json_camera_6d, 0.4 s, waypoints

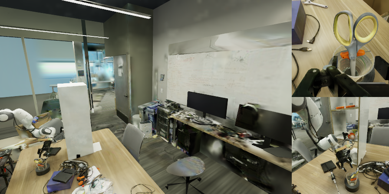R -1133 662 1498, 16 75 -65, -99 7 -16, 61. Camera 1152, 0 -97 -24
{"arm": {"position": [-1.133, 0.662, 1.498], "rotation": [0.071, -0.661, -0.747, -0.985, 0.071, -0.157], "gripper": 0.061}}

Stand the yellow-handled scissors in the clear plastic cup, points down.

{"arm": {"position": [-1.141, 0.620, 1.497], "rotation": [0.091, -0.664, -0.743, -0.988, 0.036, -0.152], "gripper": 0.060}}
